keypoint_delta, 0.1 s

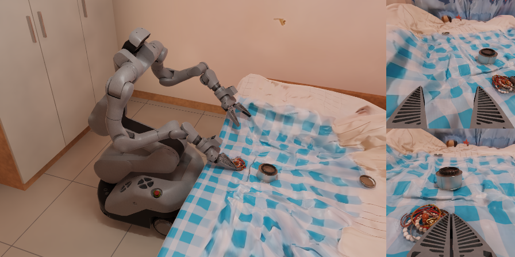R 220 1247 1444, 79 55 -26, -31 0 -95, 1. L 300 1134 1745, 63 60 -49, -61 0 -80, 119. Base. Camera 1274, 0 56 83, 100 0 0

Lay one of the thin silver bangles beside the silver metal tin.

R503493509492502480495498489 L500500500500500500500500500 B500500500
